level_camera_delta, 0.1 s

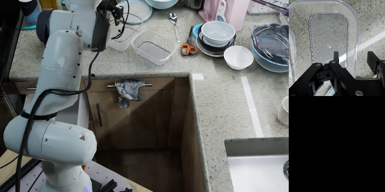R -146 1046 1195, 9 99 -9, -83 12 54, 52. Camera 1137, 0 81 59, 100 0 0

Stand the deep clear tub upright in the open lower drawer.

R505523503502500499500
